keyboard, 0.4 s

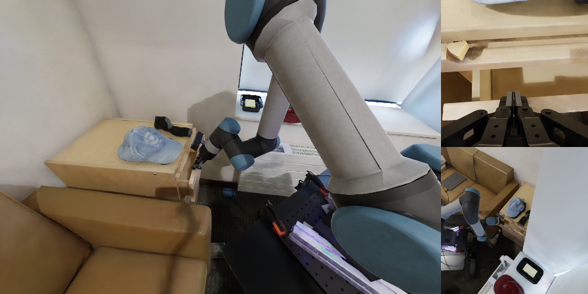R -96 540 500, -52 85 6, 12 0 99, 1. Camera 500, 3 64 77, 100 -5 0

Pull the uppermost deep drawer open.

> a5 r1 w3 q1 x1
